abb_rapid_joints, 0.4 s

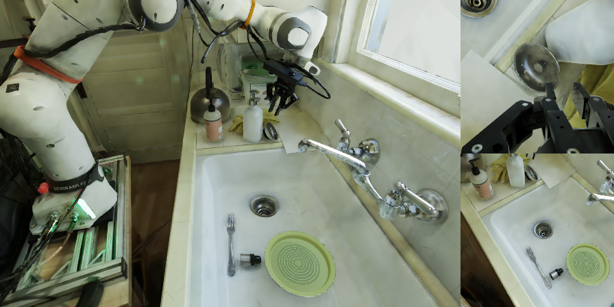R joints 8 46 -2 -69 10 99 -25, 668 123 111, -30 11 -95, -44 87 24, 26. Camera 245 -604 509, 25 77 -58, 94 -34 -5
MoveAbsJ [8.3,46.1,-1.7,-69.0,10.5,99.2,-24.8], vmax, fine, tool0;
g_MoveTo 25.9;

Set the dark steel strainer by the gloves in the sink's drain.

MoveAbsJ [8.5,45.7,-1.5,-72.1,11.0,101.5,-24.5], vmax, fine, tool0;
g_MoveTo 25.7;
